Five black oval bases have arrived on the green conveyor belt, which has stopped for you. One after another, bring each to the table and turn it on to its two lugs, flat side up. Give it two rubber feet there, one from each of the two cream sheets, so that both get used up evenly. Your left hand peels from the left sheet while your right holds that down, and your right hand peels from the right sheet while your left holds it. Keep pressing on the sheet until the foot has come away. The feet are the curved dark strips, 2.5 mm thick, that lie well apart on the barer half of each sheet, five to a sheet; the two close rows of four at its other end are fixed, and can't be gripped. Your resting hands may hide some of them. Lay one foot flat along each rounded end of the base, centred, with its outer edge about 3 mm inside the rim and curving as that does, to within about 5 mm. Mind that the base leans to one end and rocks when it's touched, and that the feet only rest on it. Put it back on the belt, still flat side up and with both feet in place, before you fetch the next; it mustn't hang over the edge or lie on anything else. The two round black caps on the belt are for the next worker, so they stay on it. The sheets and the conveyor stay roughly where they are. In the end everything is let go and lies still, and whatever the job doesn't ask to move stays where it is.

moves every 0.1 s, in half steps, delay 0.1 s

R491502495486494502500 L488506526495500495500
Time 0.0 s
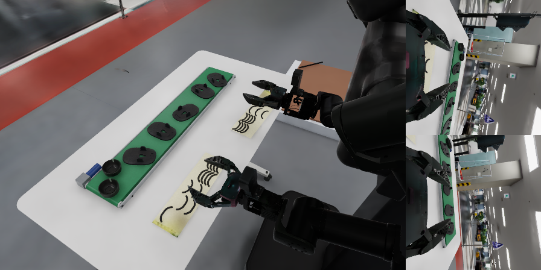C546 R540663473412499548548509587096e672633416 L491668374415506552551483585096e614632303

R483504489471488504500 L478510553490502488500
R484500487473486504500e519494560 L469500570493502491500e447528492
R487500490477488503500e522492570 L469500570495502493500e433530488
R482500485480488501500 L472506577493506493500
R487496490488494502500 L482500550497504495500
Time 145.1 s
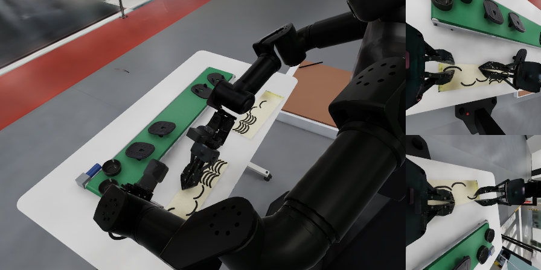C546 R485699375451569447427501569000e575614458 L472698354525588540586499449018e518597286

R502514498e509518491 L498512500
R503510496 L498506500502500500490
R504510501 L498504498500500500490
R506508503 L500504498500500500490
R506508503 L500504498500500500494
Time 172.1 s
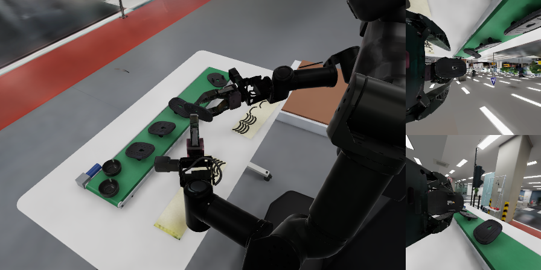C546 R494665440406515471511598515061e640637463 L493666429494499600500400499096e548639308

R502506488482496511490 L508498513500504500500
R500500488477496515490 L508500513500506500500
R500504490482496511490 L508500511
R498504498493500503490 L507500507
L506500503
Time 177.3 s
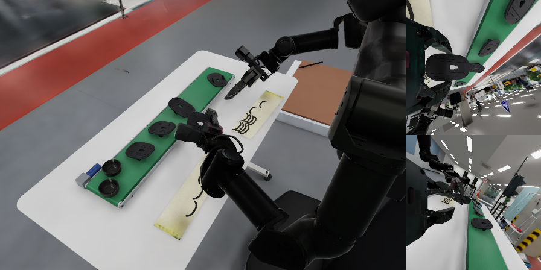C546 R527671464429524434480584551027e643614488 L501679438479544587535420549080e556642309

R539506534518488503500 L516518502484500514490
R551512536522482503500 L506526499475498518490
R539508534520488501500 L512516504482498513490
R537508534520488501500 L509512505484498514490
R551510536524482504500e515478506 L506524499477496519490
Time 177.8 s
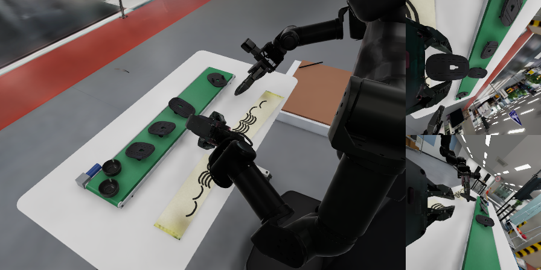C546 R537673472436533431472574561020e646607492 L503684438471555579543434562080e558643311

R540508532518488503500 L510514503483500516490
R540508532518488503500 L509510505483500516490e490500511
R553512536524482502500 L500518500477496521490
R542508533518488501500 L506514503481500515490
R538512528518486503500 L507512505481498515490
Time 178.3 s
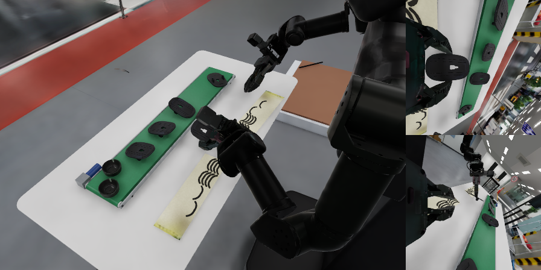C546 R549676481446546430460559570020e650601494 L503690437458564565550457575080e558644315

R546522529526480502500 L500518498472496522490
R542526531530478503500 L509518505470498522490
R531526521530478503500 L505516505470498524490
R520526513528478502500 L503514505470496524490e483498544
R514522512528478504500 L506514503470496524490e479496545
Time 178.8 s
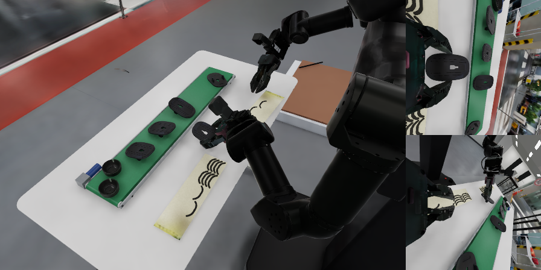C546 R558681486456560433447543573020e652597494 L503693436444567548552483584080e558645323

R505516507528478504500 L503512507483500516490
R503516505530478505500 L505514507495502503490
R500512502529476507500 L498516500
R500514502530476505500 L498512502
R498506502516488502500 L500508502e480494499
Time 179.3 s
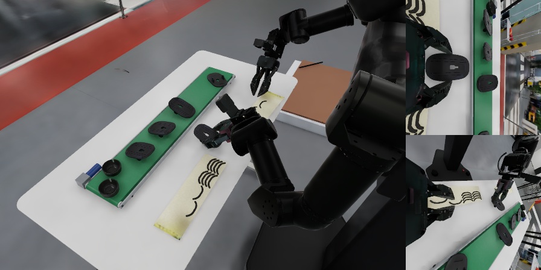C546 R561688488467577445430520568020e652595495 L504697437437567538551499586080e555644328

R498504500514488502500 L500508502e476494496
R501510506524484504500 L494510497
R496504501518486503500 L498510498
R498506500518486503500 L498506498498502502517
R497512504524484504500 L498502498500502502517
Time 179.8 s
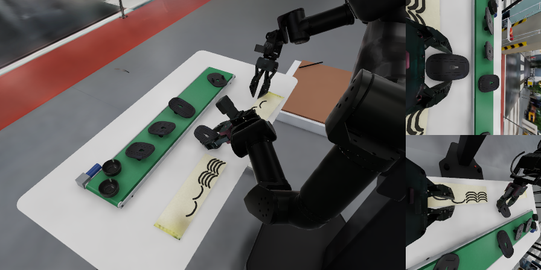C546 R561690488472584453422509562020e652594495 L504699437437567538551499586080e553644328

R500508498518486503500 L498500498500500502514
R500500500506494501500 L500502498500500500507e482494497
R499498504 Le482494497
R497498506 L494500497
R497498504
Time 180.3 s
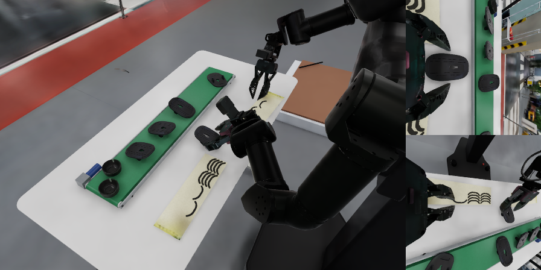C546 R561692488474588460417501556020e652594496 L504699437437567539552499585096e551643328

R497498504
hold
hold
hold
hold
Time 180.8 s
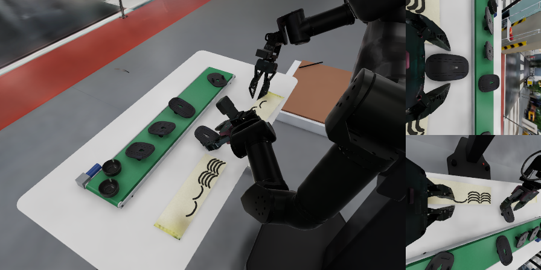C546 R561692488474588460417501556020e652594496 L504699437437567539552499585096e551643328

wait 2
L504472499
L510442498
L528432512500512500500
L546444519500524500500
L548452517502526502500
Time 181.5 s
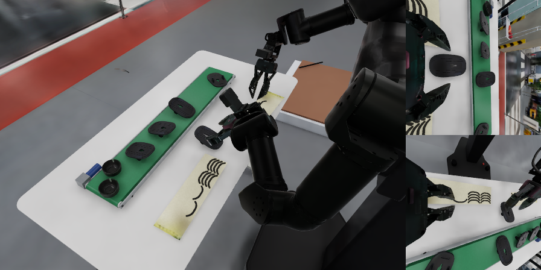C546 R561692489474588460417501556020e652594496 L507691437438568540554500584096e549642327

L557476521502526502460
L566496528500526500460
L572506529498528500460
L545500521500518500460
L548500519500518500460
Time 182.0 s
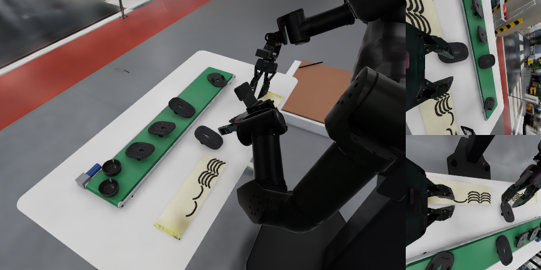C546 R561692489474588460417501556020e652594496 L523687443449568553573500569056e547641325

L561504526500522500460
L574506530500526498462
L548502519500518498475e489494508
R497504493 L546500519500518500489e486494510
R492508487 L557502525500522502500
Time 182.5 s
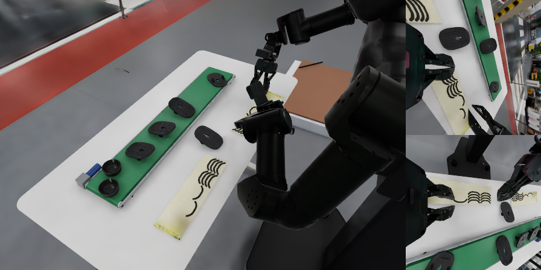C546 R561692489474588460417501556020e652594496 L536688448460568561583500555000e545641327

R489510480 L572506529500526500500
R494506485 L550504520500518500500
R493512481 L544512517500522500500
R488518476500502500500 L557522523500534500500
R490520474 L546530517498540500500
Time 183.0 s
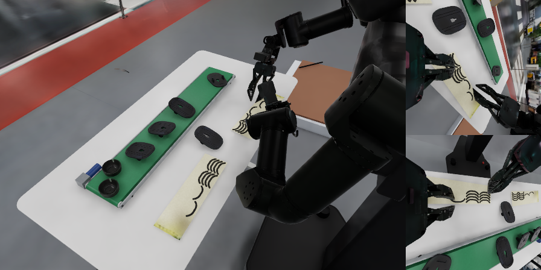C546 R559695486474588461417501556020e651597495 L550690454473568568593500537000e543639330

R493518483 L523532508498540500500
R498516490500502500500 L502528502498538502500
R499512494 L500522500498538502500
R501512494 L496516499498522502500
R501514494 L492514499500506502500
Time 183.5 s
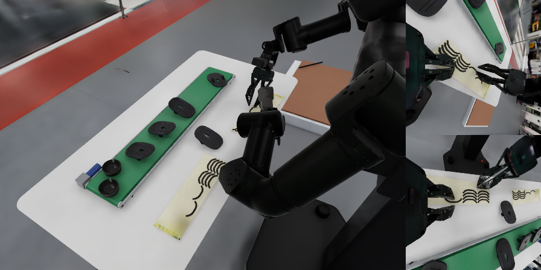C546 R557698483473588461418500557020e650600494 L555697455498569572600499504000e533634331

R503514496 L504514501
R502514498 L502516498
R502510498500500500489 L504512499
R503506496500500500489 L507508497
R503504496500500500489 L507508495
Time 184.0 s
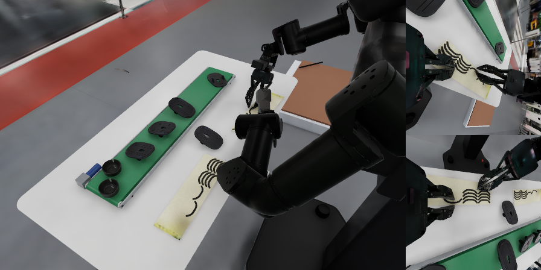C546 R557700483473588461418500557018e649601494 L554699456498568573600500502000e532633331

R505504497500500498494 L507508495
R507504497500500498492 L507508495
R505504497500500500495 L507508495
R505500497 L507508495
R505496497 L507508495
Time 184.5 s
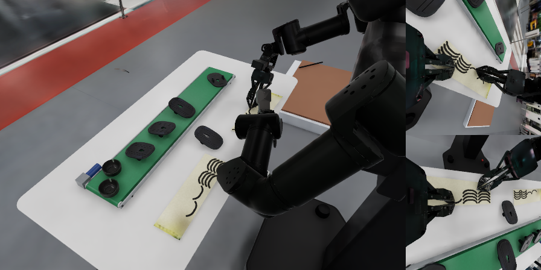C546 R556700482473588462418500558004e649601494 L554699456498568573600500502000e532633331

R505486497 L507508495
R502478498 L505508495
R500470502 L505508495
R498466500 L505508495
R498462500 L505508495
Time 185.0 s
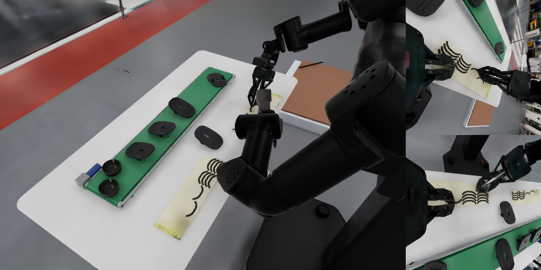C546 R557697482473588461418500558004e650599494 L554699456498568573600500502000e532633331

R496464499 L505508495
R496470501 L505506495
R496468501 L499492504
R498460502 L496478514
R496470501 L492478513
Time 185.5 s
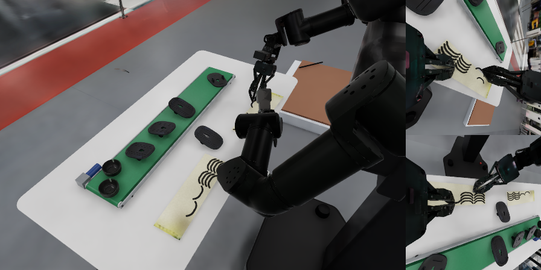C546 R558689482473588461418501558004e652594496 L555699456499569572600499502000e532633332

R496486501 L490480513
R498496500 L495486507
R498496500 L495488507
R498496500 L495488507
R498496500 L495490507
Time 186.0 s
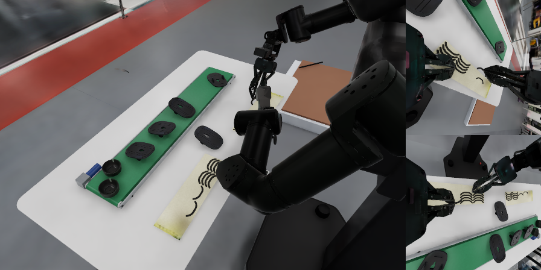C546 R557687482473588461418500558004e652592496 L555697457500570572600499502000e532633333

R498496500 L495492505
L497494504
L497494504
L498498502
hold
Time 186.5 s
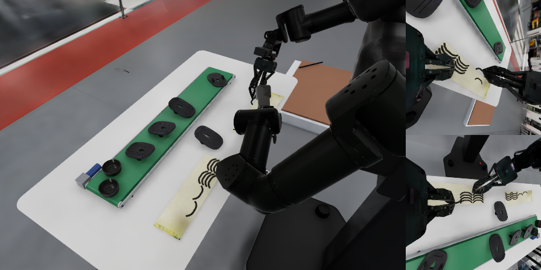C546 R557686482473588461418500558004e652592496 L554696457499569572600499502000e531632333

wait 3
R487492490 L499472496498504502519
R474484482501500504497 L497442493496508501519
R464486472503500507497 L475442476498508502516
R466494472 L460462455497506504507
R464498470501498504497 L457478439493506503500
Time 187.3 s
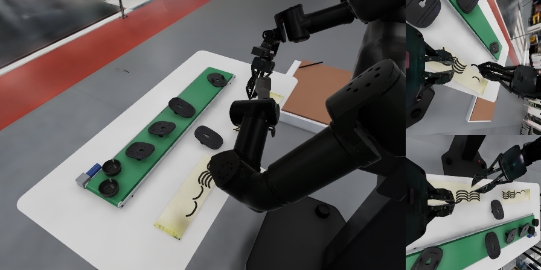C546 R553684480471588463419498558004e651593496 L553688455502570571600499498017e527629332

R464498472 L462482442496506501500
R466500472501500504497 L457494441498506502500
R466498471 L459502437498506502500
R481500481502500502497 L474502460
R477498480 L476502458496504501500
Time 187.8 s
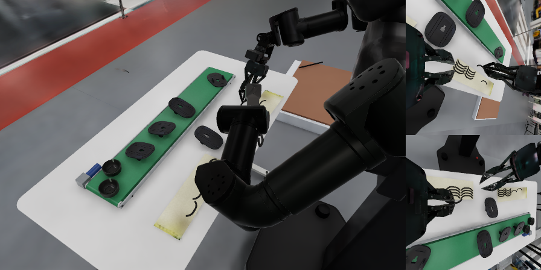C546 R544683472469588464418494557004e646600495 L542685439504573568600501492019e520621317

R471500479504500503497 L472502447496506499500
R464498468501498504497 L455504436496506501500e495472439
R479500479 L474502458e502486460
R479500481502500502497 L476502458498502502500
R473500480503500505497 L472504445496506499500
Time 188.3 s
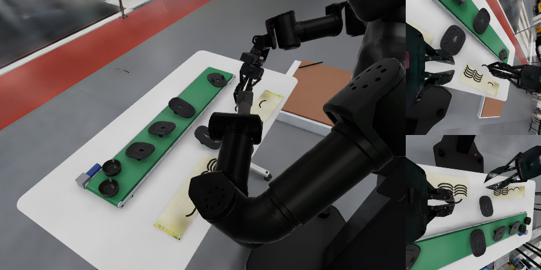C546 R538683468467588465418492557004e642605494 L535686428507574566599502488019e518616307

R466498469 L462506433496506501500
R478502483 L472502459
R479500481500500502497 L478504458496504499500
R473500480502502502497 L472502447496506499500
R466500472503500505497 L455504434495504503500
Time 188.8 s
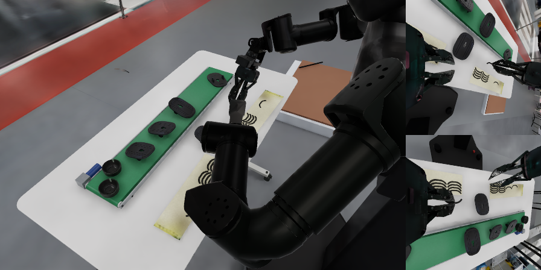C546 R532683463465587466419489557004e637609492 L528686415510576564599501483019e518609296

R477500480 L476502458
R479500481 L476502458498504500500
R473500480502500502497 L472502447498506500500
R466500472 L456508432494504501500
R478502484 L474504458
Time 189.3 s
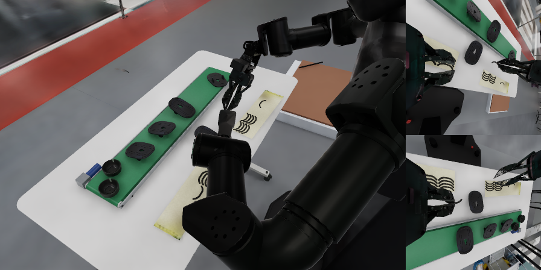C546 R526682458462587467419486556004e632613490 L520686404511577562598502479019e519602287

R478500483502500502497 L470504457496502501500
R472502482503502505497 L468502446496506501500
R466500471 L456506432496504501500
R479500481 L472504457e516488476
R475500480502498502497 L472506455496504499500
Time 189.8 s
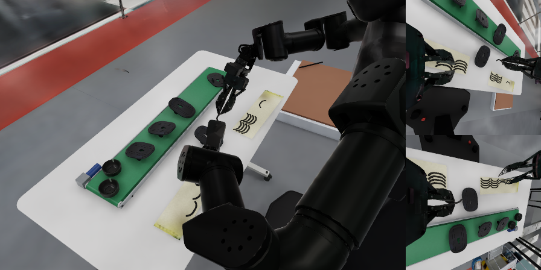C546 R519682452460586469419483557004e625616488 L512686391514579560597502475019e521595280

R465502476503500505497 L470504445496506499500
R468500473e471522479 L464506448496502501500
R466500472502500502497 L473506453494506501500
R458502467503500505497 L473504451494508501500
R459502465503500505497 L469504453493508503500
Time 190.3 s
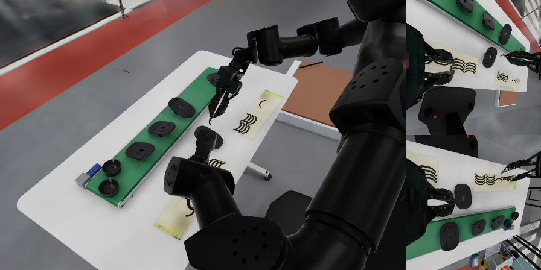C546 R511681447458586470420480556004e619620484 L506687380517581556595502469019e524592276

R466502472503500505497 L474504460494508501500
R472506482503500505497 L481504469494508501500
R478510484503500505497 L480504471494508501500
R481514489503500505497 L487502478494508501500
R485514492503500505497 L487504480494508501500
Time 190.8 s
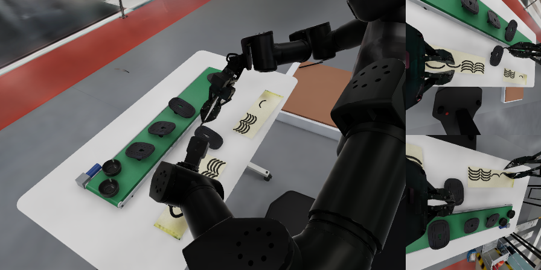C546 R502682440453584473421474555004e611622480 L500688371520584550592501461019e525589274

R490516497503500505497 L490504484494508501500
R493520495503500505497 L490504486496508501500
R498516498 L497502493498506500500
R500514498 L495504491496506499500
R498516502 L496506489496508501500
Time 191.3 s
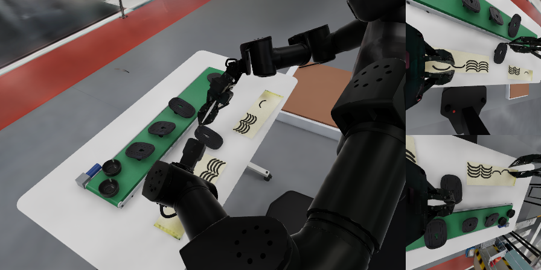C546 R500684440450583475422469554004e611624478 L497688367523586545589500455019e524590275

R498516500 L495504491
R500516500 L499508494496504499500
R498518500 L499512494494508499500
R500516500 L498510498496506501500
R502510498 L500504500
